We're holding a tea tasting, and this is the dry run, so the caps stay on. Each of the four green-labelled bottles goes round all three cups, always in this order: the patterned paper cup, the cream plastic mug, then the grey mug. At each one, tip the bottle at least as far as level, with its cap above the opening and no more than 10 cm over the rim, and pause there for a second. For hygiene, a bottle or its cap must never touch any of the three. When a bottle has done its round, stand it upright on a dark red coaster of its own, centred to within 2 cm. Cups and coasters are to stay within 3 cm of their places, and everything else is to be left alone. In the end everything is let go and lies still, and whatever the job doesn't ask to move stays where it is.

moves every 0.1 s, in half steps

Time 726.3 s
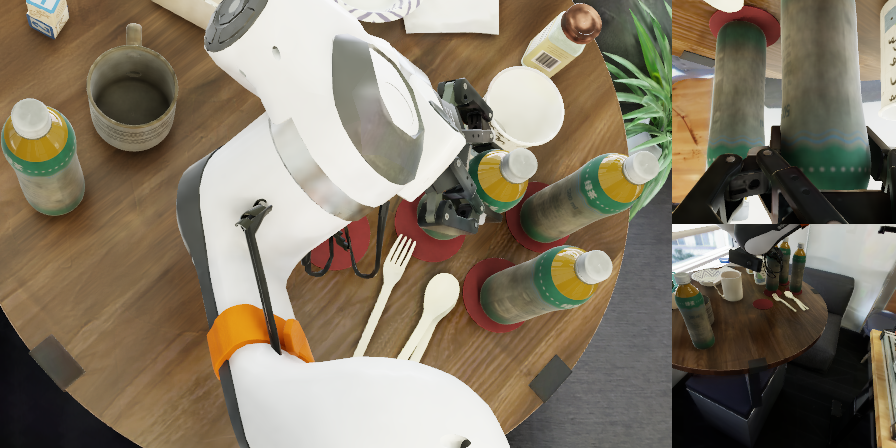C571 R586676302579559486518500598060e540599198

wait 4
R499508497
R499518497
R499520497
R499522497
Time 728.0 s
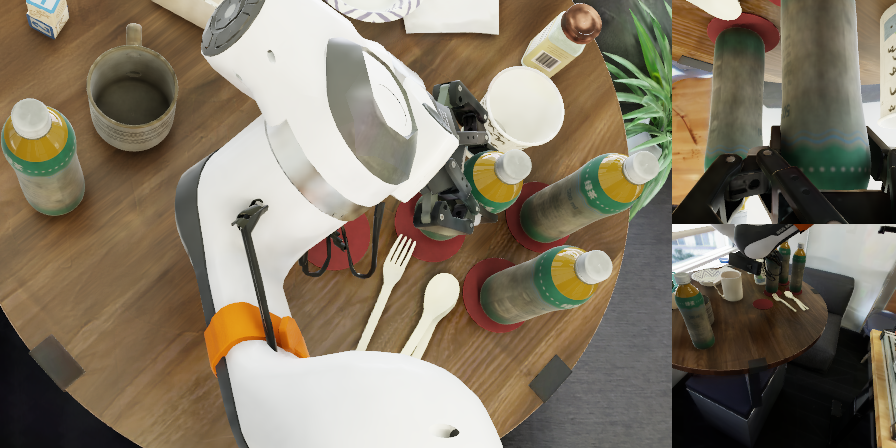C571 R586679302580559486518500598060e540601199

R500506496
R500504496
R498502495
R497500496
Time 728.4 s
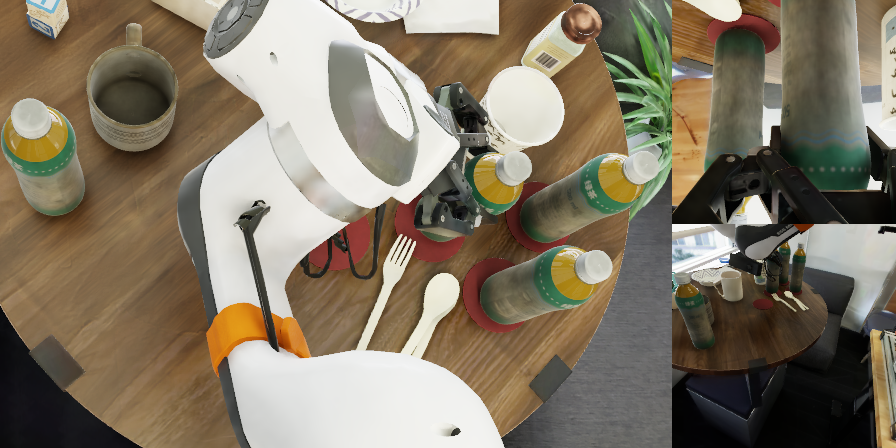C571 R586679302579559485518500598060e540601199

R497500496
R497500496
R497500496
R497500496
R497500496
R497500496
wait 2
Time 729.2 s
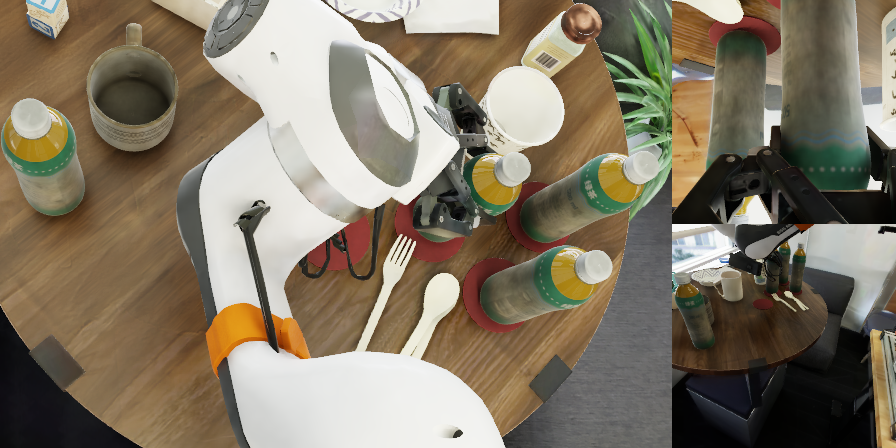C571 R586680302579560485518500598060e540600199

hold
hold
hold
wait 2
R502500501500500500528
